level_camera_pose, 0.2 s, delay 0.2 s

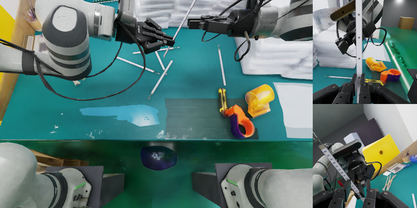R 108 352 402, -100 0 1, 1 50 87, 33. L 44 394 374, 95 31 -1, 0 -5 -100, 10. Camera 704, 0 93 37, 100 0 0
R527588350400500501501550587033 L511598343595531499500495400010

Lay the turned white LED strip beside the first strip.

R526588351400500501501550587032 L511599343600502499500453412000
